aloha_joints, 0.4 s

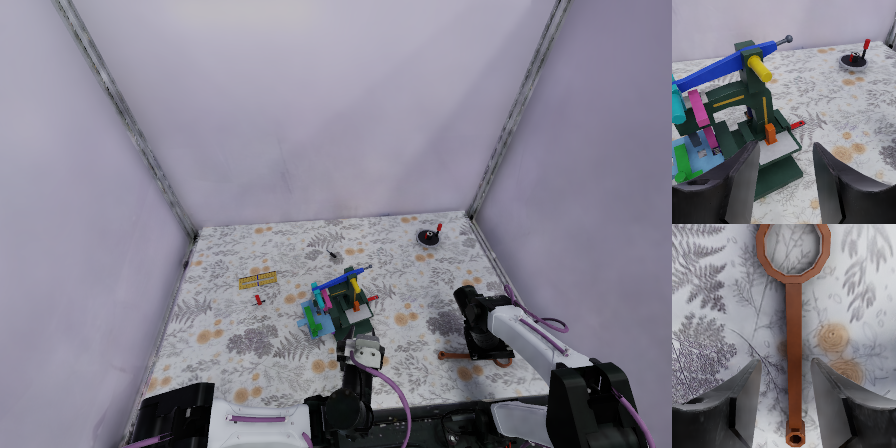R joints 1 74 41 -59 28 101, 186 -351 46, -2 -48 -88, -99 14 -6, 39. L joints -87 85 39 58 -72 11, 186 -19 236, 97 -24 7, -24 -97 1, 41. Camera -95 53 879, 70 -5 -72, -9 -100 -2
[-1.516, 1.486, 0.686, 1.012, -1.258, 0.194, 0.47, 0.013, 1.290, 0.716, -1.035, 0.494, 1.754, 0.44]

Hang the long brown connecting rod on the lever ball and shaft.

[-1.516, 1.486, 0.686, 1.012, -1.258, 0.194, 0.48, -0.012, 1.318, 0.646, -0.938, 0.511, 1.705, 0.43]
